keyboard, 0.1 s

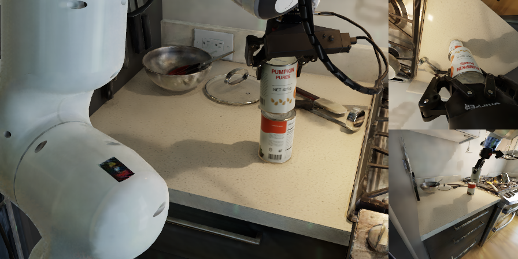R 168 489 984, -1 94 34, -100 2 -9, 76. Camera 698, 0 53 85, 100 0 0

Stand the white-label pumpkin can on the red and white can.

> f1 x40
